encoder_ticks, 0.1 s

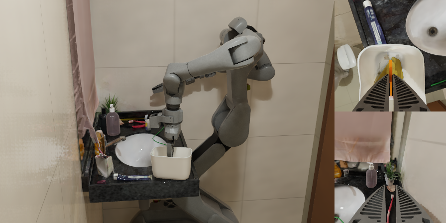R joints -146 3 10 -167 -1 -36 9, 390 -278 213, 93 -3 -37, 1 -100 9, 24. L joints -42 77 147 -115 -124 60 33, 371 346 83, 4 -1 -100, -30 -95 0, 7. Camera 534 1786 836, -10 -93 -34, -99 10 0
387,2081,2166,151,2038,1637,2146,24,1566,2919,3721,740,635,2732,2420,7

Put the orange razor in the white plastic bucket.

387,2081,2166,151,2038,1637,2146,26,1634,2895,3720,753,684,2674,2381,0
